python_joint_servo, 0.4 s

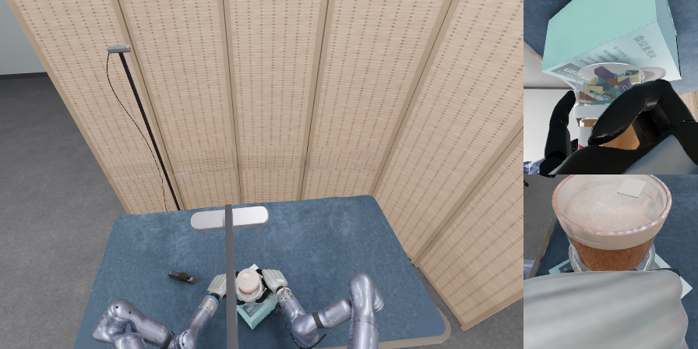R joints 61 -88 20 -119 -11 75 -36, 376 -1 137, -5 79 -62, 100 6 -1, 90, tips -16 73 139, -23 148 146, -31 82 98, -43 82 79, -60 84 69. L joints -54 -82 -13 -122 31 69 29, 373 61 134, 5 -79 -62, 100 6 -1, 89, tips 1 68 144, 8 142 155, 20 80 97, 33 81 78, 48 86 68. Camera -64 -26 1221, 71 -1 -71, -4 -100 -2
right.servo_j([1.069, -1.532, 0.353, -2.082, -0.199, 1.309, -0.631])
right.gripper.move(0.090)
right.move_thumb(-0.016, 0.073, 0.139)
right.move_index(-0.023, 0.148, 0.146)
right.move_middle(-0.031, 0.082, 0.098)
right.move_ring(-0.043, 0.082, 0.079)
right.move_little(-0.060, 0.084, 0.069)
left.servo_j([-0.936, -1.440, -0.224, -2.129, 0.535, 1.207, 0.513])
left.gripper.move(0.089)
left.move_thumb(0.001, 0.068, 0.144)
left.move_index(0.008, 0.142, 0.155)
left.move_middle(0.020, 0.080, 0.097)
left.move_ring(0.033, 0.081, 0.078)
left.move_little(0.048, 0.086, 0.068)

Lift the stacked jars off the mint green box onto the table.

right.servo_j([1.094, -1.485, 0.390, -2.131, -0.145, 1.325, -0.648])
right.gripper.move(0.080)
left.servo_j([-0.955, -1.394, -0.247, -2.187, 0.499, 1.226, 0.529])
left.gripper.move(0.080)
left.move_thumb(0.001, 0.069, 0.143)
left.move_index(0.008, 0.143, 0.155)
